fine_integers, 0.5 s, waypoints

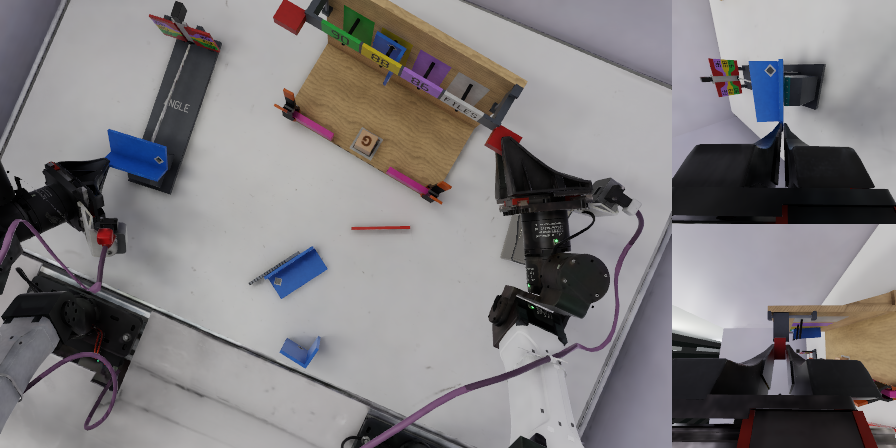R 492 -205 212, 88 47 0, 0 1 -100, 18. L 251 341 88, 66 -37 -65, -72 -8 -68, 5. Camera 288 -41 865, 3 1 -100, 39 -92 0
49215,-20519,21223,-13976,8487,-8392,1752,25142,34098,8756,-18047,19378,-11581,483

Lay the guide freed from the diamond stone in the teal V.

49209,-20509,21249,-14000,8447,-8477,1758,25488,34256,8481,-17752,19406,-11655,2774
